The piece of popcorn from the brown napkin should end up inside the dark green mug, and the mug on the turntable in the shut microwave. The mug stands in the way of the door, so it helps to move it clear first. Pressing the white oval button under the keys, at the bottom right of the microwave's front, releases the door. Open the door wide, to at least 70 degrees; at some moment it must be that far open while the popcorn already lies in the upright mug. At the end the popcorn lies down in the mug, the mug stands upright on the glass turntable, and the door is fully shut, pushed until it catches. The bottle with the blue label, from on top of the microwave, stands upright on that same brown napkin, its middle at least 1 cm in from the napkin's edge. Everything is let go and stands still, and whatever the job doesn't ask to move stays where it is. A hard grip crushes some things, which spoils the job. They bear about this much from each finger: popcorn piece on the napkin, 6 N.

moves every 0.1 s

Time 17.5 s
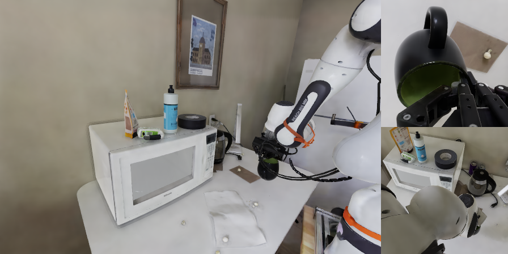C517 R604603446501594533417482552007e623462350

hold
hold
R498500499
R498500499
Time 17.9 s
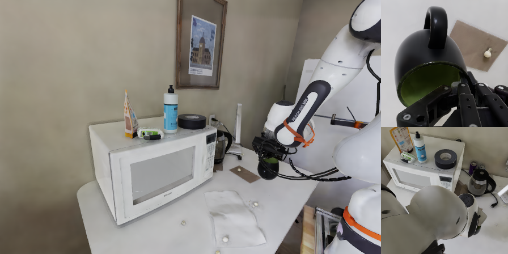C517 R604603447501594533417482553007e623462350

hold
hold
hold
R512500508500507501494
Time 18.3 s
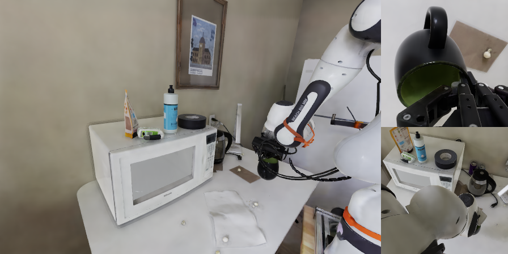C517 R604603447501594533417482553007e624463351

R525500517500514501494
R527500519500514500494
R532501523500517500494
R535502525500519500494
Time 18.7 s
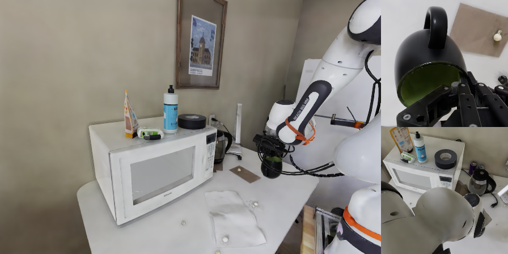C517 R612603452506594532427482566007e625463353

R530502522500516500494
R532505524500517501494
R532507524500518501494
R529507522500517500494
